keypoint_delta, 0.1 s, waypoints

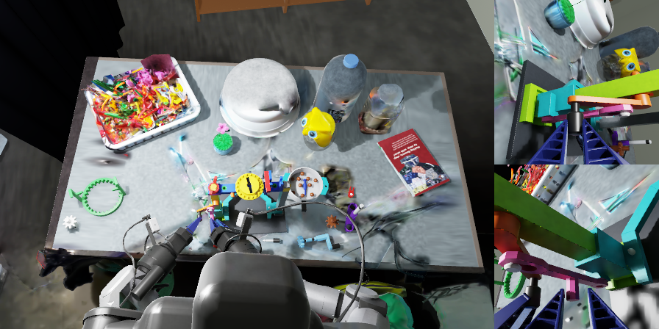R -81 1216 337, -47 44 76, 72 70 3, 24. L -135 1197 334, 50 32 81, 50 -87 3, 16. Camera 1326, 2 91 40, 100 -2 0

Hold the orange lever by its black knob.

R504464473496512493508512495 L500501500495506499504491500
